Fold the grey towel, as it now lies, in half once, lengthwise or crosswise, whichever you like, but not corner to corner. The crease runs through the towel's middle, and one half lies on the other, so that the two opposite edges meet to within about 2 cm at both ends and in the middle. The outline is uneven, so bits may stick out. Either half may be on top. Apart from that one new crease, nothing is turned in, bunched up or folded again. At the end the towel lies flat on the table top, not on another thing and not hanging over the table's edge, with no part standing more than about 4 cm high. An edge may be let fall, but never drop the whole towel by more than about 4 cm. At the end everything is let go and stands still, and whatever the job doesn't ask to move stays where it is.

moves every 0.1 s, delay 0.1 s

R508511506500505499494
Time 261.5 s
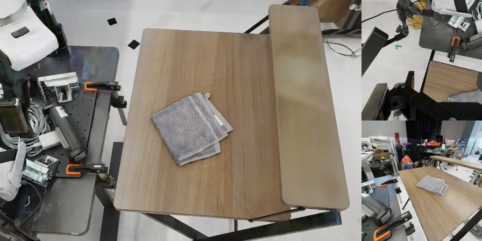C560 R439632330493598484489515598089e332546381

R517522511501511499494
R524532517501515498500
R529539521502517498495
R530541522502518498495
R530540521502518498500
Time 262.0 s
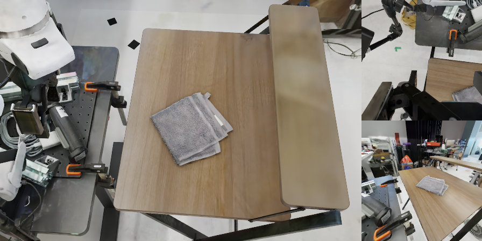C560 R445639333493599486502515599080e339544380

R530540521502519497495
R530539522502519497495
R529538522502519497500
R529538522502519497495
R530538522502519497495
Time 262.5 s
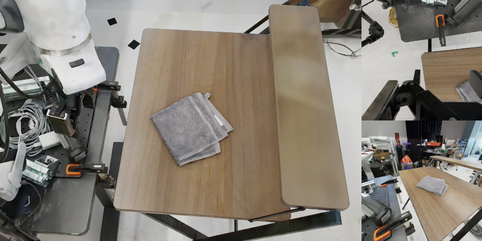C560 R455653340493599489524513596072e353541378

R530538521502519497500
R531538521502519498494
R532538521503519498494
R533536520503519498495
R534537520503519498495
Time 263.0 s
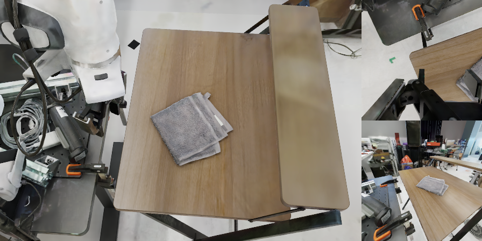C560 R464667348494599492545510589061e368540376

R534538520502519498495
R534538521502519497500
R534538521502519497495
R533539522503519498495
R533538521503519498500
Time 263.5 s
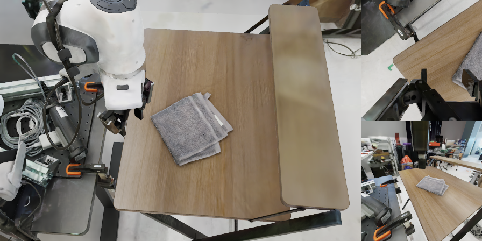C560 R475682355496600495566506575051e386543373

R533538521503519498494
R534538521502520498494
R532537520502519498500
R525528516502514498500
R522524514502512498495
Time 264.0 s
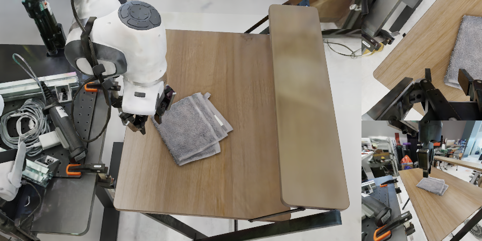C560 R484693361498600497579504561045e400548372

R519520511502511498495
R517517511502510499500
R515515510502509499500
R513514509501508499500
R512512508501507499500
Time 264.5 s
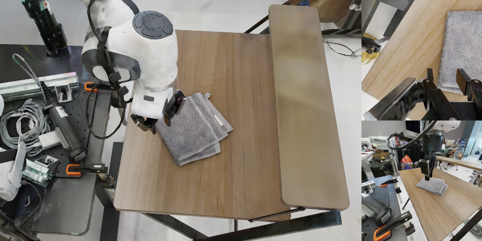C560 R490700364499600499585502552040e408553372

R510510507501506499500
R509509506501506499500
R509509506501506499500
R508509506501506499500
R507507505501505499500
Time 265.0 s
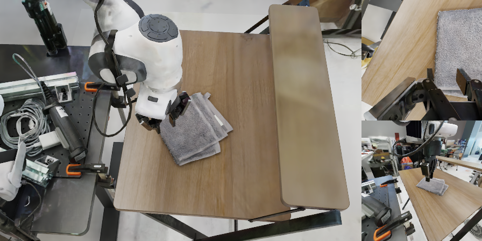C560 R492704366500600499588501547040e411555372

R505505503501503499500
R504502502
R503501501
R502501501
R502501501
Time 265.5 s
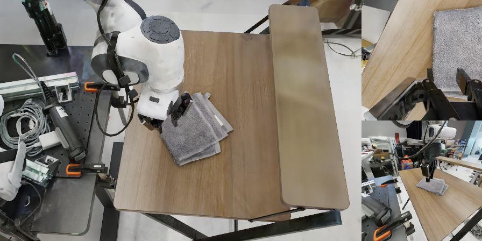C560 R493704367500600500589500546040e412556372

R501501501
hold
hold
hold
hold
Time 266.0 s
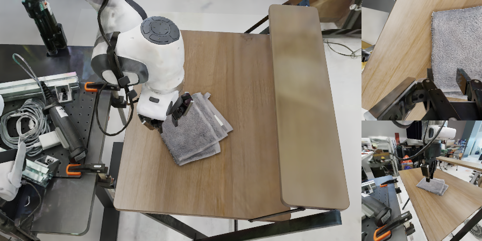C560 R494705367500600500590499545040e413557373

hold
R498512501
R497522502
R495529503
R494530503
R495524502
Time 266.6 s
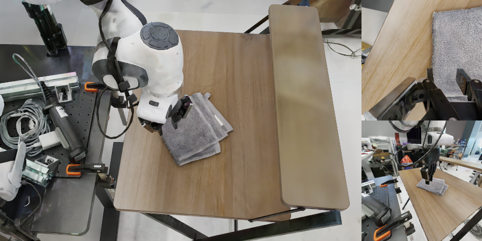C560 R493711368501600500589499545040e416559373

R497518501
R499513501
R501511500
R501510500
R501507500
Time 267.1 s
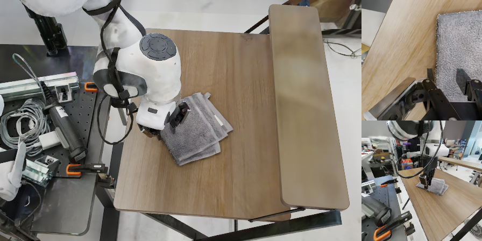C560 R492717368500600500589499545040e420562372

R501507501
R501507501
R500506501
R500505500
R500504500
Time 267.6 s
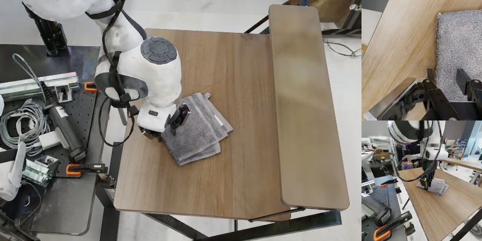C560 R492719368501600500589499545040e421564372

R500502500
hold
hold
R500500501500500500460
R500500501500500500460
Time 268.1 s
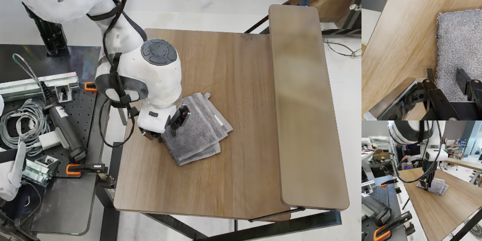C560 R492720368501600500589499545037e422565372

R500500500500500500463
R500500500500500500474
R500500500500500500484
R500500500500500500491
R500500500500500500491
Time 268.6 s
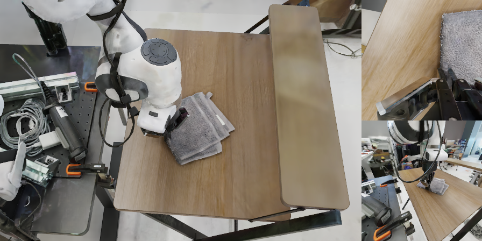C560 R492720368501600500590499544009e422564372

R500500500500500500491
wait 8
R502486501
R504472502
R508455505
R509442507
R514435511
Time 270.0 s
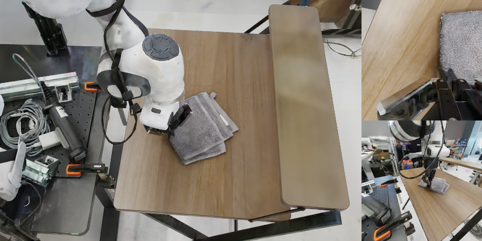C560 R495715368502600500590498544009e420563373

R517434515
R523443519500500503491
R529452523500500503491
R533470524500500503491
R536484525500500503491
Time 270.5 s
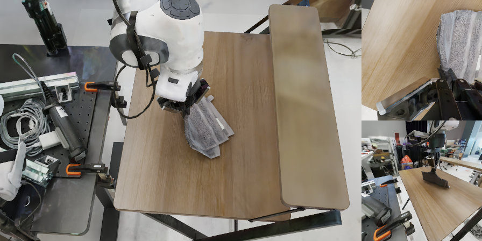C560 R508694375503600499589497545009e414557375

R529495519501500504491
R530509518501500504491
R532518517501500504491
R526517514501500504491
R526522515500500503491
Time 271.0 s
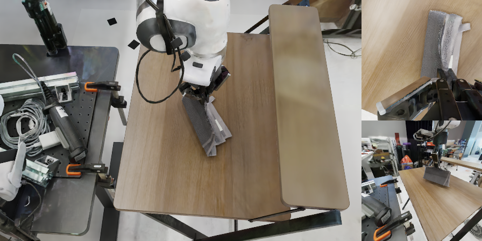C560 R519694381503600500589498545009e420562378

R523523515500500503491
R521522514500500503491
R518521512500500503491
R515519509500500503491
R511516507500500503491
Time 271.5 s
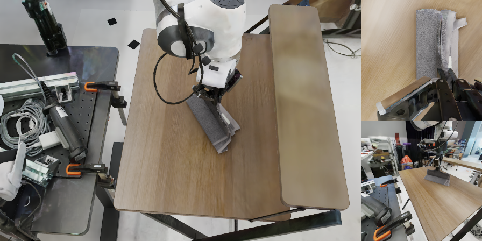C560 R527702385503600500589497545009e427570379

R508512505500500503491
R506509505500500503491
R505507504500500503491
R504507505500500503491
R503507505500500503491
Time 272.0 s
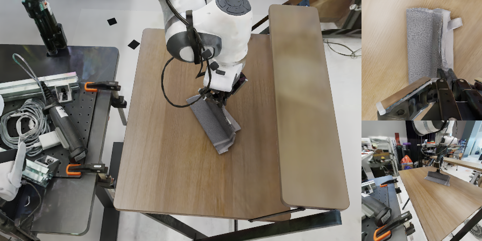C560 R531707386503600500590497545009e431575380

R502507505500500503491
R500504504500500503491
R498502503500500503491
R497501503500500504491
R496500502500500504491
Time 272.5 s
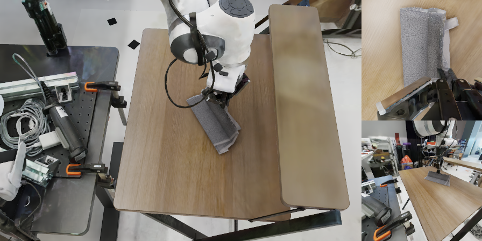C560 R532708387503600500590497544009e432577380

R495500502500500504491
R496500502
R497500502
hold
hold
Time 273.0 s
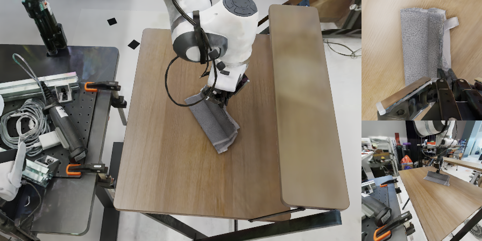C560 R531708387500600500589500545009e433577380

hold
hold
hold
hold
hold
